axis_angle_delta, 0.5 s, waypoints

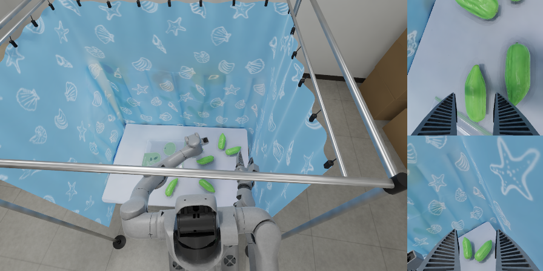R 399 -277 344, 91 -21 -37, -37 -83 -42, 71. L 602 14 86, 32 -1 -95, -90 -32 -30, 70. Camera -143 -28 1417, 55 -1 -84, -6 -100 -2

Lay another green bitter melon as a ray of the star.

right position: 0.0 0.0 0.0; gripper: 7.2
left position: 1.4 0.3 -4.6; rotation: 0.14 0.23 -0.96 0.4; gripper: 7.1
